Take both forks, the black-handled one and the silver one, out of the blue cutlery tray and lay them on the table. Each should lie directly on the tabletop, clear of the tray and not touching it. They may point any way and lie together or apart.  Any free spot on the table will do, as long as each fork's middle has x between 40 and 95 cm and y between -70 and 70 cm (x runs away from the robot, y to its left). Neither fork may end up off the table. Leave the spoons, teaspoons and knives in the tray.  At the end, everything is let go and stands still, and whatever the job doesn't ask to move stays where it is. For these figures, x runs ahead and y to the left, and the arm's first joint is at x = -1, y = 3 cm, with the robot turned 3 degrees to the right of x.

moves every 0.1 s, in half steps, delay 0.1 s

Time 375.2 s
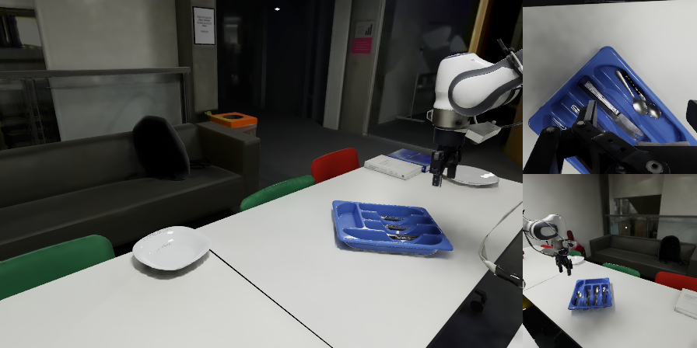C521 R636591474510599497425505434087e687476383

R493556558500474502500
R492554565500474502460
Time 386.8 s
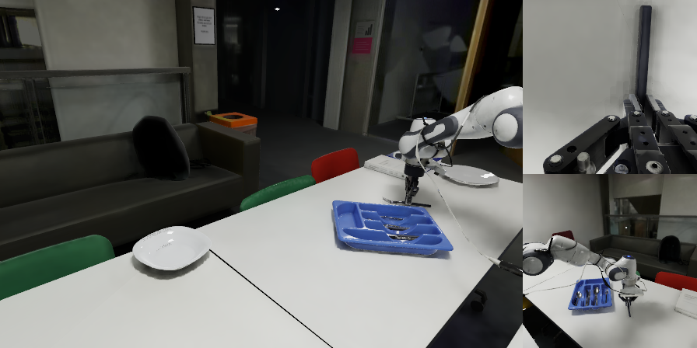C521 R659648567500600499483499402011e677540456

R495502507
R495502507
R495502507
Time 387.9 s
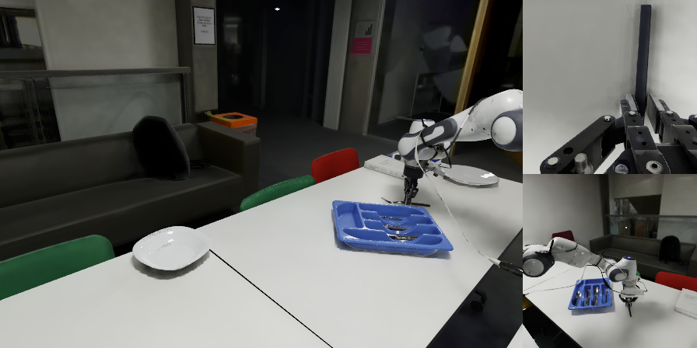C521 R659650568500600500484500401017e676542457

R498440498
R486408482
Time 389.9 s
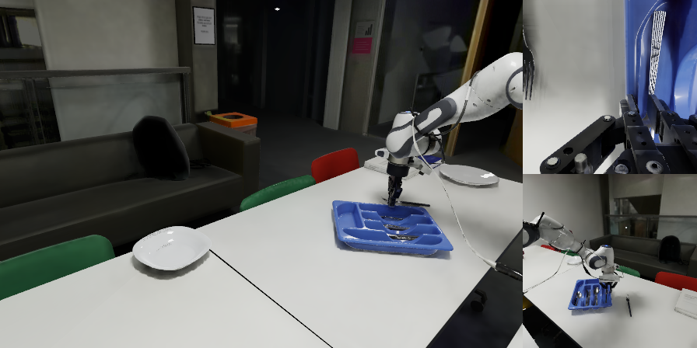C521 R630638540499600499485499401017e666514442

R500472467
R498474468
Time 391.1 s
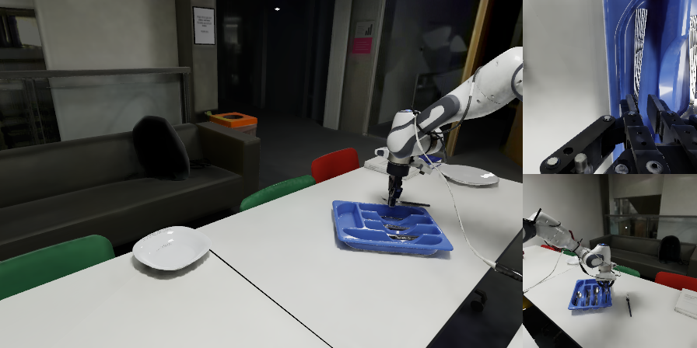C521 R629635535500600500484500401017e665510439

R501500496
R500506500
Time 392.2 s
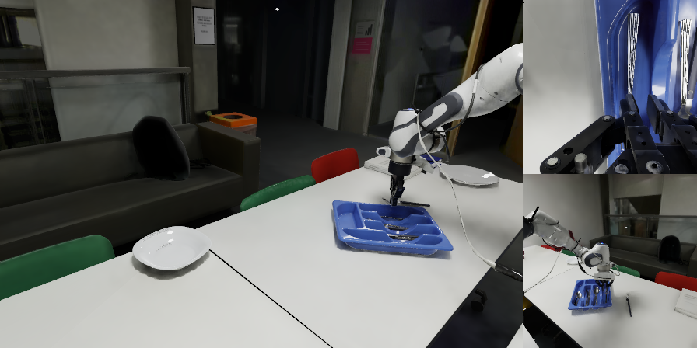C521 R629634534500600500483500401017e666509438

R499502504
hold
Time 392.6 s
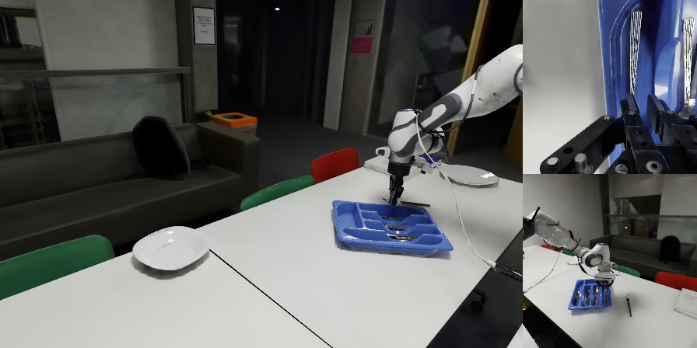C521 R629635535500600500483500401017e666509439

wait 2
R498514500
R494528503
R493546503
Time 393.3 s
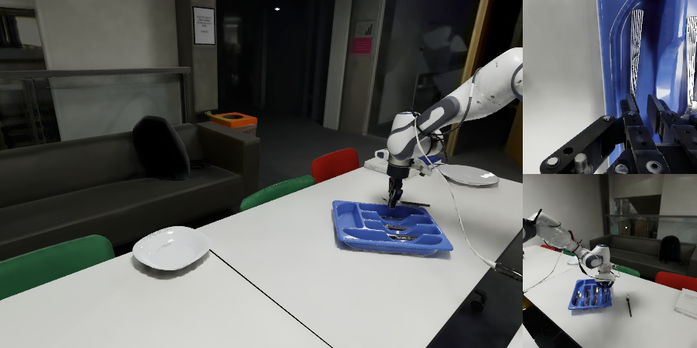C521 R629638534501600499484499401017e665511440

R497540505
R497530505
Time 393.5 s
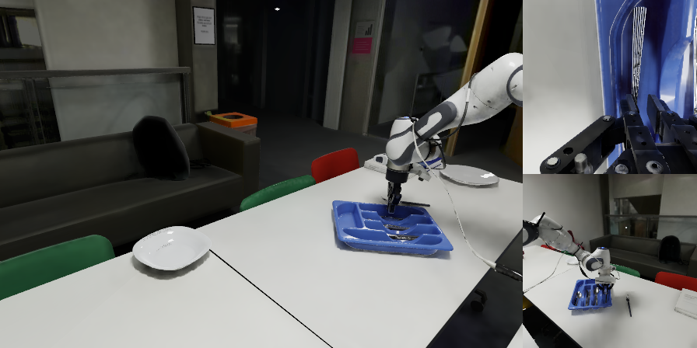C521 R629643534501600499484499401017e664513441

R497524505
R497520505
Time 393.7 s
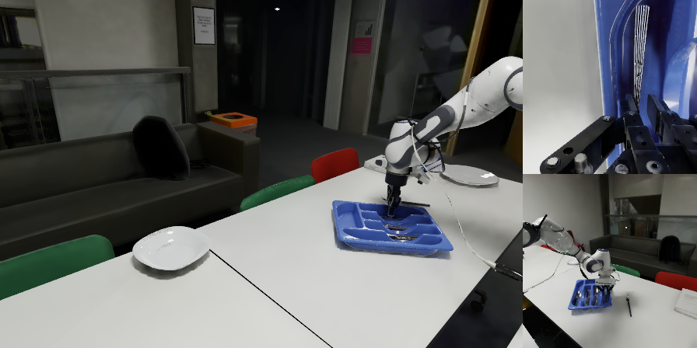C521 R629645534501600499484499401017e664515442

R497514505
R497508505
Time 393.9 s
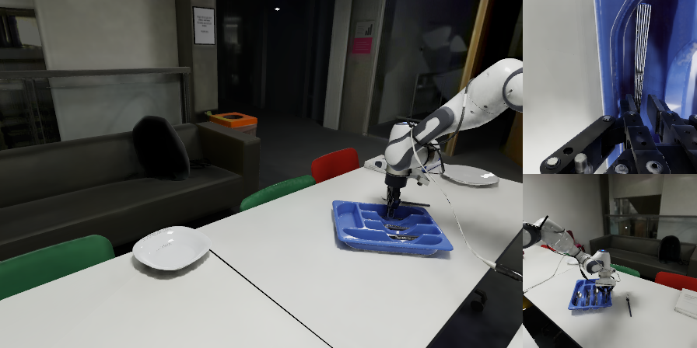C521 R629647535501600499484499401017e664516443

R497502505
R497500505
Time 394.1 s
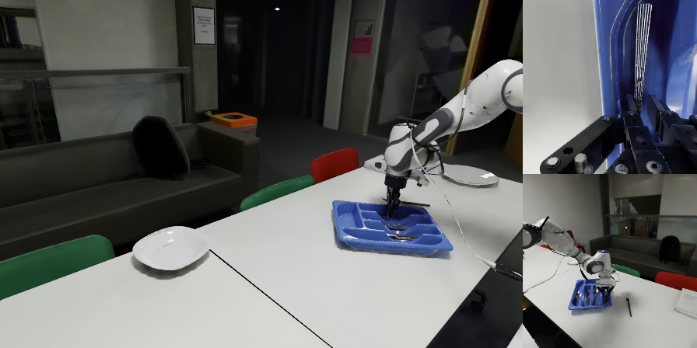C521 R629647535501600499484499401017e664516443

R497498505
R497500505
R498502502
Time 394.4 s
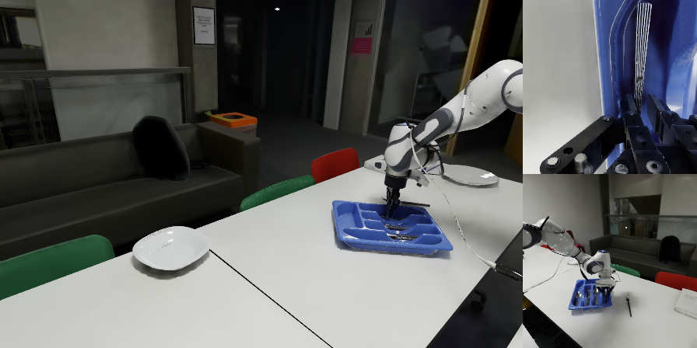C521 R628647535501600499484499401017e664516443

R500506502
R500510502
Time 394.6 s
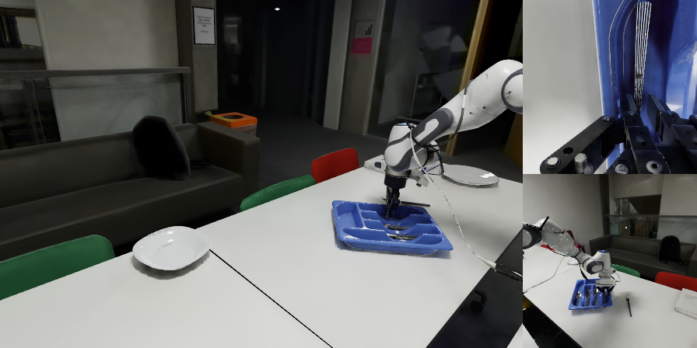C521 R628647535501600500483500401017e664516443

R502512500
R501512496
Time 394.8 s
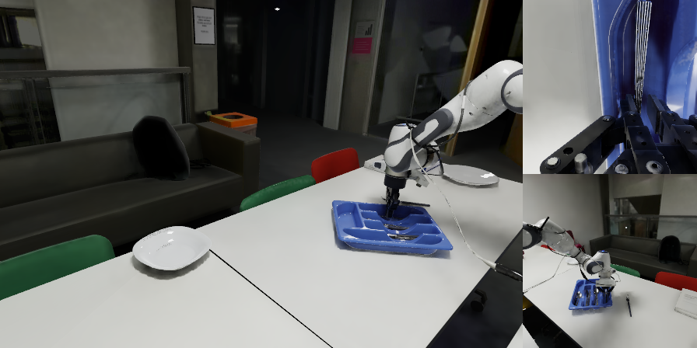C521 R628648535500600500483500401017e664517443

R500510492
R500506492
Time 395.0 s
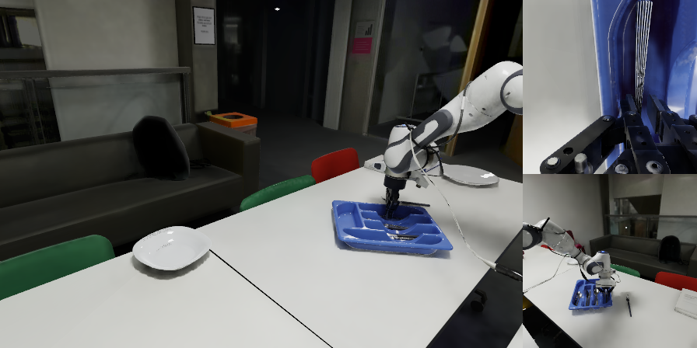C521 R628648535500600500483500401017e664517443

R500506492
R500508492498500500482
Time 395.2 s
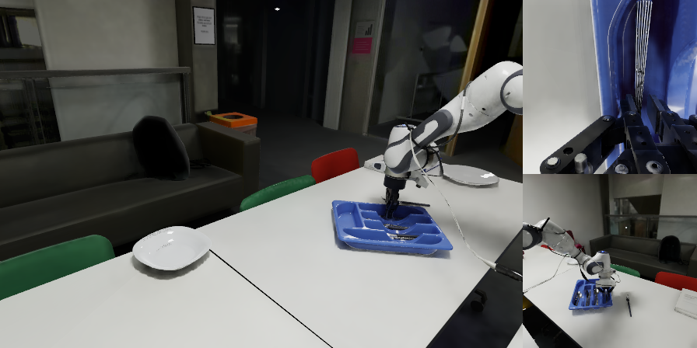C521 R628648535500600500483500401017e664517443

R502508491498500500482
R502508491498500500485
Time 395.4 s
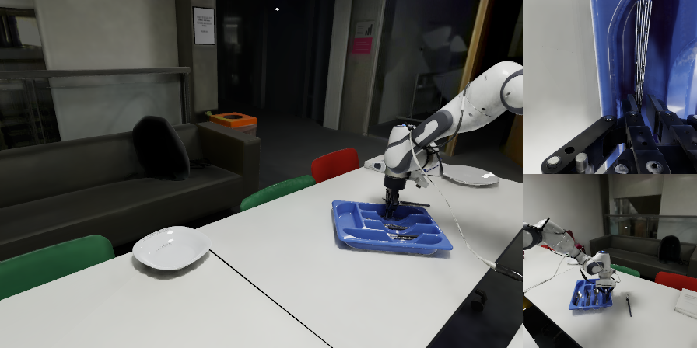C521 R628648535500600500483500401011e664517443

R502506491498500500492
R502506491498500500493
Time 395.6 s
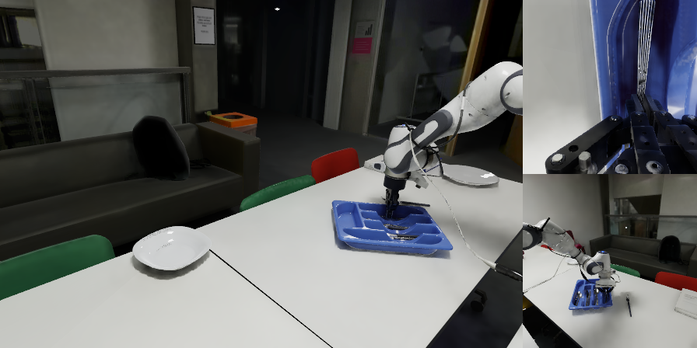C521 R628649535500600500483500401007e664517443

R502506491498500500493
R502506491
R502506491
R502506491
R502506491
R502506491
R502506491
R502488491
R502472489
R502434487
R501396484
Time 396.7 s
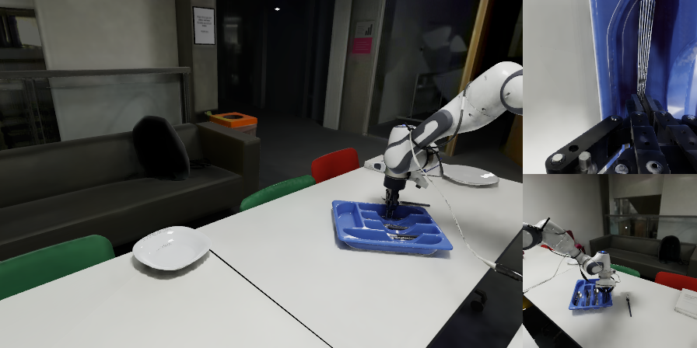C521 R628648535500600500483500401007e664517443

R522366498
R543350512
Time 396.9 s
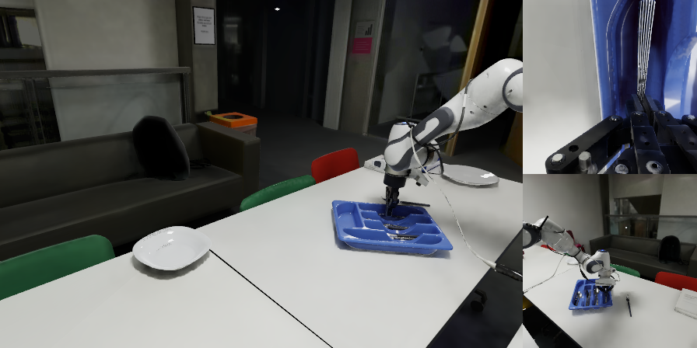C521 R627644535500600500484500401007e664515442

R566384528
R581424540
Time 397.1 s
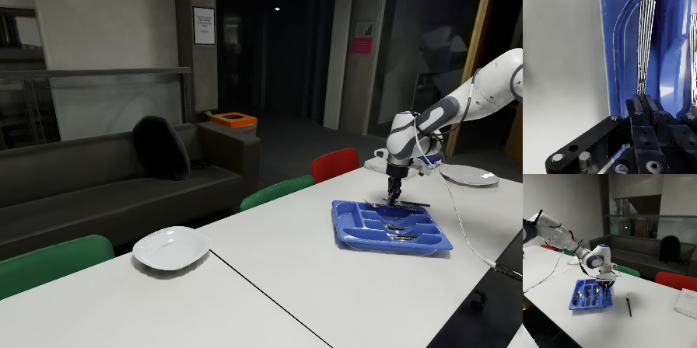C521 R630635537500600500482500402007e666511440

R584460547
R560480538
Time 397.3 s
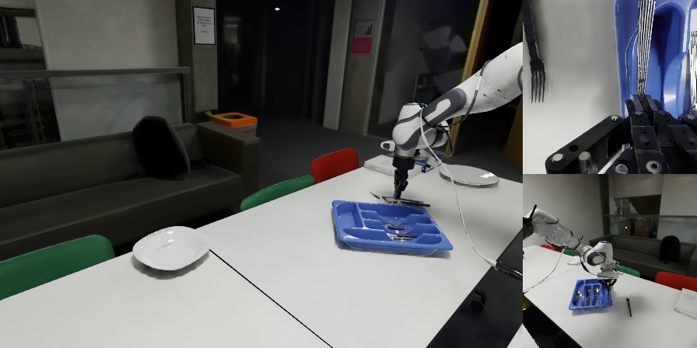C521 R636630540500600500482500402007e669508439

R555486545
R555488553
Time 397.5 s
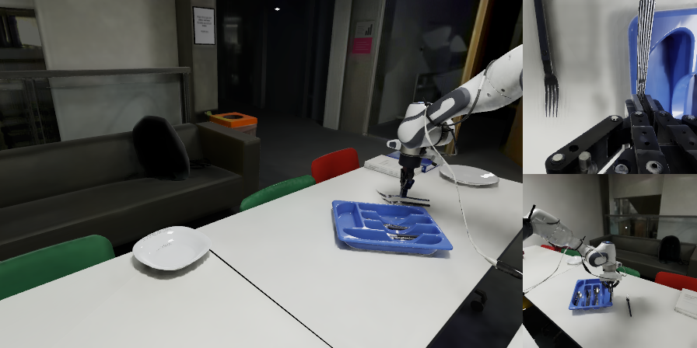C521 R642630542500600500481500402007e671509441

R563486564
R551486556
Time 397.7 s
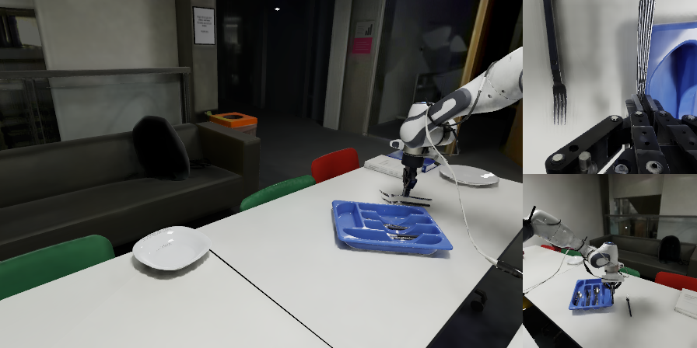C521 R646630545500600500482500402007e673510442

R547506554
R542526551
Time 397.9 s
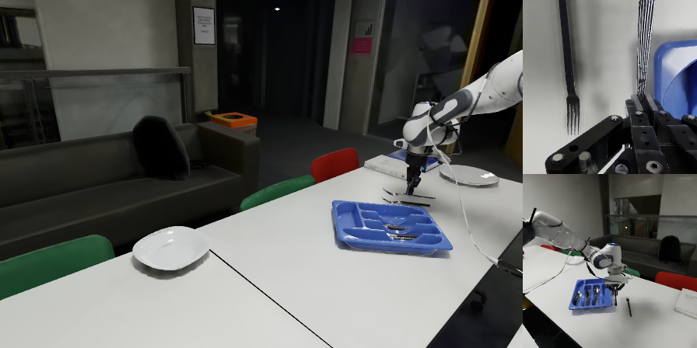C521 R651631549500600500482500402007e674513444

R542540551
R530528541
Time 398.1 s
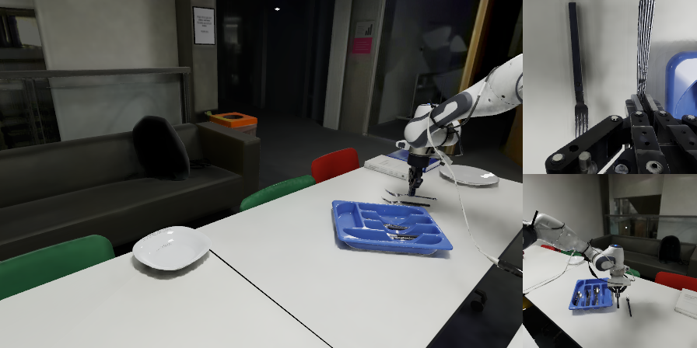C521 R654633551500600500482500402007e676515446

R518530533
R505528526
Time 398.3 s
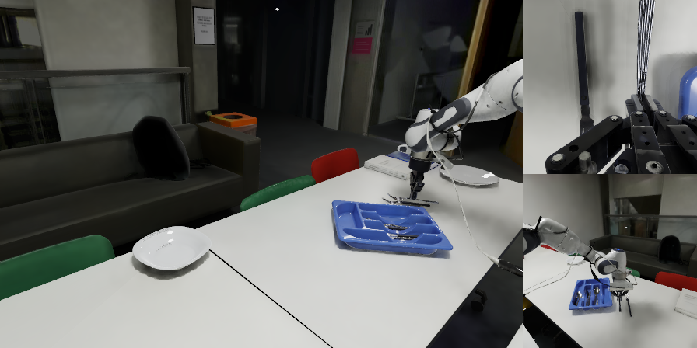C521 R657638553500600499482499402007e676519448

R498526521
R496524521
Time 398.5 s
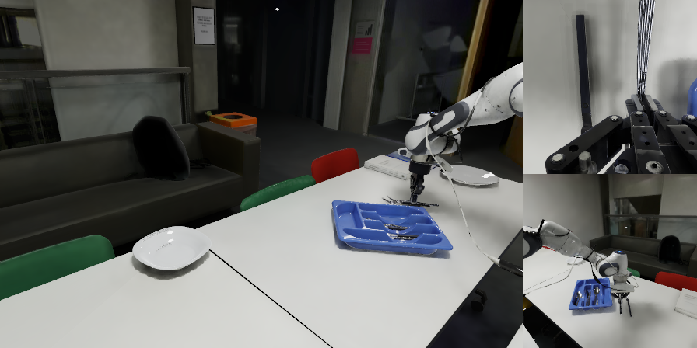C521 R658641554501600498482498402007e677521450

R496518521
R496508523
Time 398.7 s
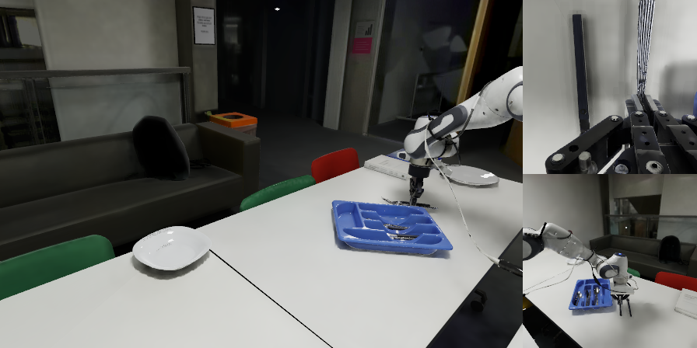C521 R658645554501600498482498402007e676524451

R496504521
R496500521
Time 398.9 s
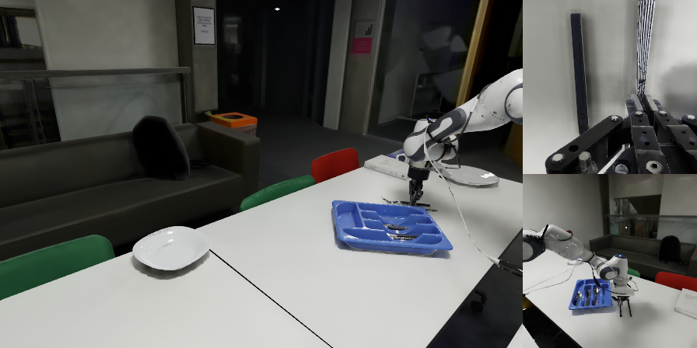C521 R658647554501600498482498402007e676525451

R496500521
R496500521
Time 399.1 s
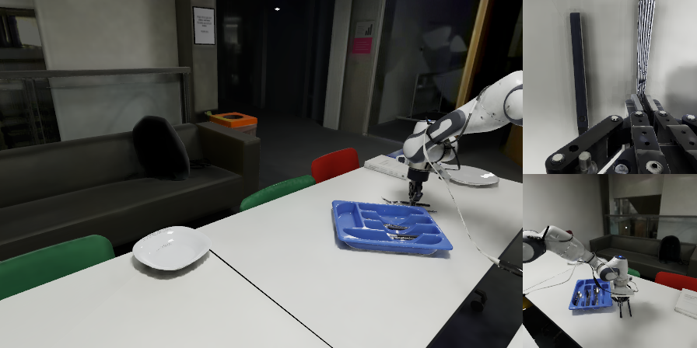C521 R658648554501600498482498402007e676526452

R495502519
R495498519
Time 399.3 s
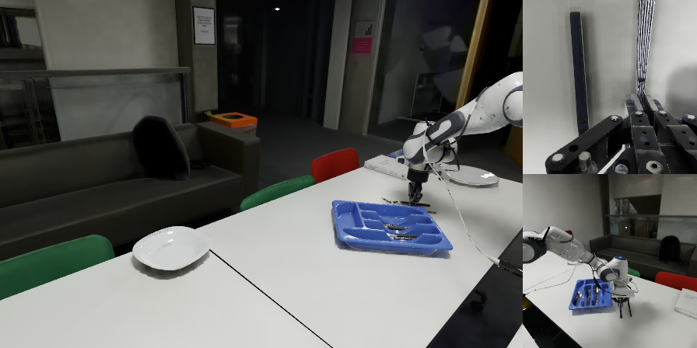C521 R658649554501600498482498402007e676526452

R497498517
R497498517
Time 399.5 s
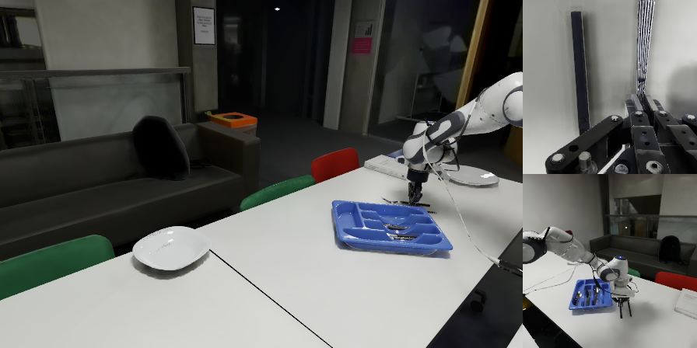C521 R658649554501600498482498402007e676527452

R497498517
R497498515
R497498515
R496498513
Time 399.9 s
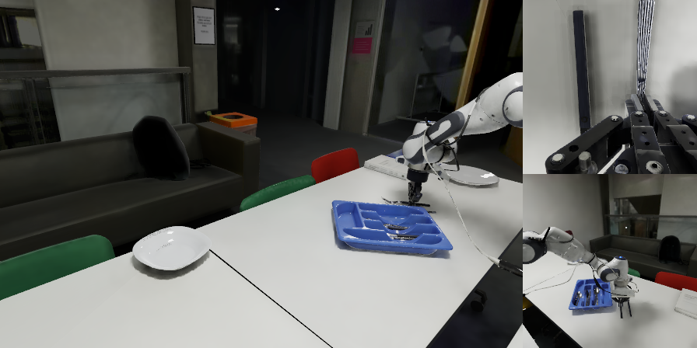C521 R658649555501600498482498402007e676527452

R498498511
R497498507
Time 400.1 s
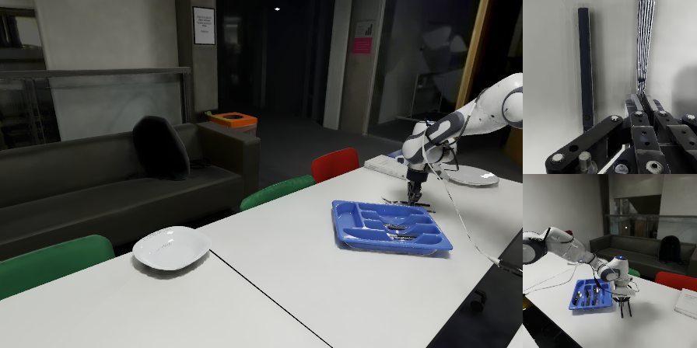C521 R657649556500600499483499401007e676528452

hold
hold
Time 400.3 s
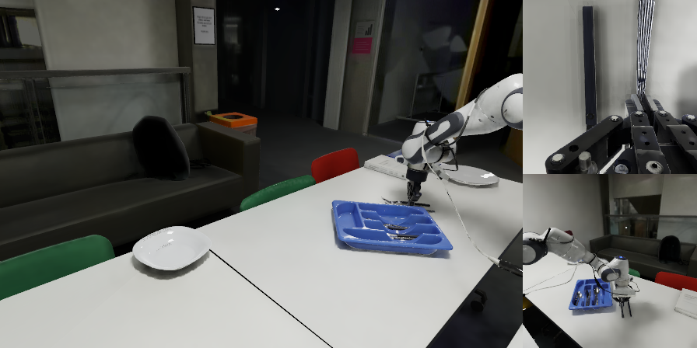C521 R657649556500600499484499401007e676528453

hold
hold
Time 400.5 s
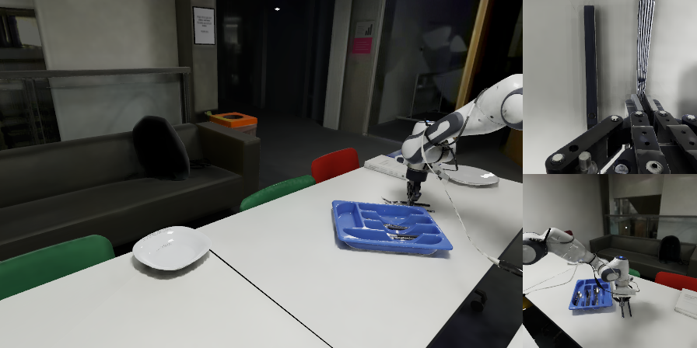C521 R657649557500600499484499401007e676528453

R499496496500500500514
R499496496500500500513
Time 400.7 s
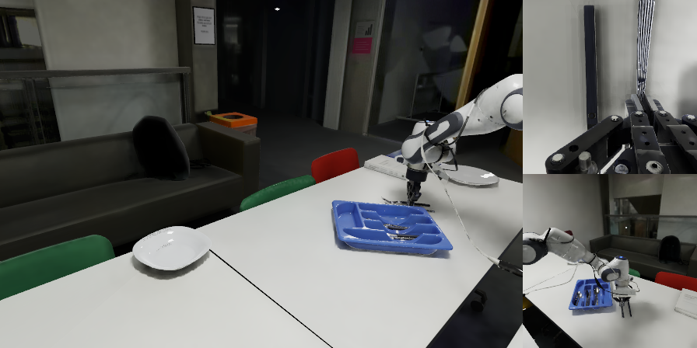C521 R657649557500600499484499401007e676528453

R500492498500500500513
R502488498
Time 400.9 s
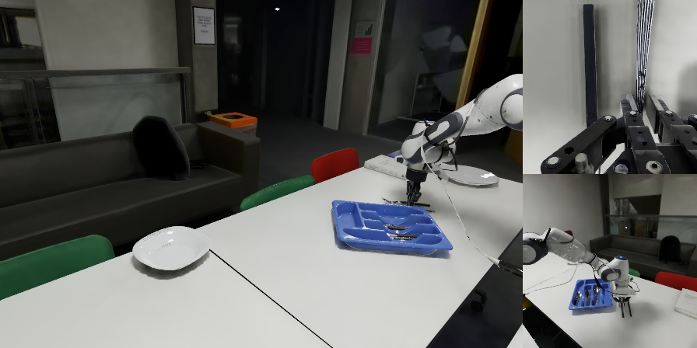C521 R657649557500600499484499401018e676528453

R502470498
R504450497
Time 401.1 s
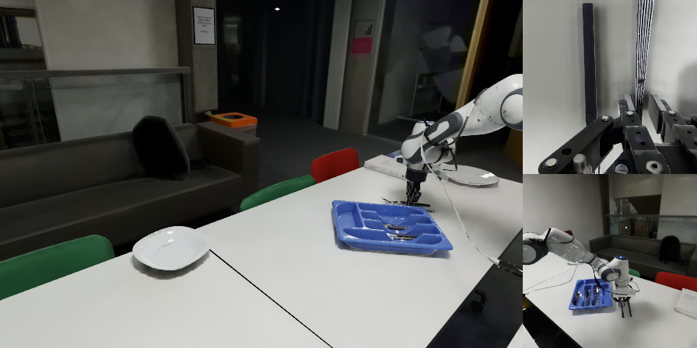C521 R657649557500600499484499401020e676528453

R506416497500500500540
R511386494500500498540
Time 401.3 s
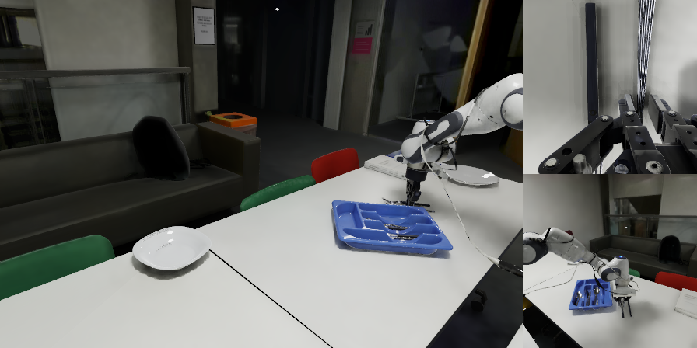C521 R657647557500600500484500401021e676527452

R518364486498500498540
R527356479496500499540
